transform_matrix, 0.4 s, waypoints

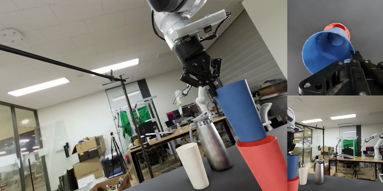R 406 187 301, -2 -11 -99, 0 99 -11, 3. Camera 18 389 272, 98 -4 21, 3 -95 -32
matrix: -1.000 -0.001 -0.016 0.406 0.000 0.993 -0.115 0.187 0.016 -0.115 -0.993 0.301; gripper: 0.003

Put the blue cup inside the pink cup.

matrix: -1.000 0.003 -0.008 0.408 0.004 0.992 -0.126 0.185 0.008 -0.126 -0.992 0.223; gripper: 0.000
